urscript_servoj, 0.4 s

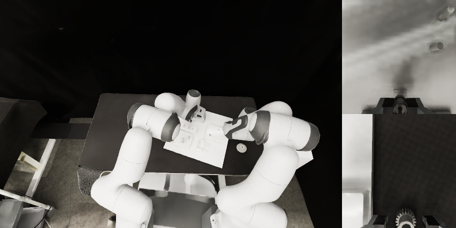R joints -19 29 6 -134 -10 163 57, 495 -343 24, 0 0 -100, -27 -96 0, 37. L joints -21 44 -5 -101 6 144 31, 588 -34 34, -1 1 -100, -27 -96 0, 13. Camera -145 49 1152, 57 4 -82, 7 -100 1
servoj([-0.3290, 0.5076, 0.1083, -2.3404, -0.1777, 2.8422, 0.9969]) # right
rq_move(134) # right
servoj([-0.3647, 0.7627, -0.0916, -1.7653, 0.1107, 2.5179, 0.5388]) # left
rq_move(214) # left

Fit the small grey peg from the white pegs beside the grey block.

servoj([-0.3310, 0.5003, 0.1098, -2.3485, -0.1763, 2.8375, 0.9954]) # right
rq_move(125) # right
servoj([-0.3647, 0.7631, -0.0916, -1.7653, 0.1107, 2.5211, 0.5388]) # left
rq_move(255) # left
